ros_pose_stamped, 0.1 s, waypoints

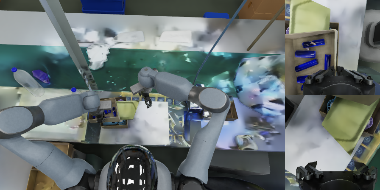R 477 -26 154, -5 3 -100, 85 52 -3, 94. L 346 216 160, -1 -5 -100, -99 -12 1, 8. Camera 17 -21 1267, 42 1 -91, 4 -100 1
right_pose: {position: {x: 0.4771, y: -0.0258, z: 0.1545}, orientation: {x: -0.489, y: -0.872, z: 0.000, w: 0.029}}
right_gripper: {position: 0.0940}
left_pose: {position: {x: 0.3457, y: 0.2156, z: 0.1604}, orientation: {x: 0.749, y: -0.662, z: 0.014, w: 0.020}}
left_gripper: {position: 0.0080}

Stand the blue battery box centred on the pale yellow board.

right_pose: {position: {x: 0.4773, y: -0.0258, z: 0.1545}, orientation: {x: -0.491, y: -0.871, z: 0.001, w: 0.030}}
right_gripper: {position: 0.0942}
left_pose: {position: {x: 0.3753, y: 0.1809, z: 0.1458}, orientation: {x: 0.755, y: -0.656, z: 0.003, w: -0.001}}
left_gripper: {position: 0.0000}
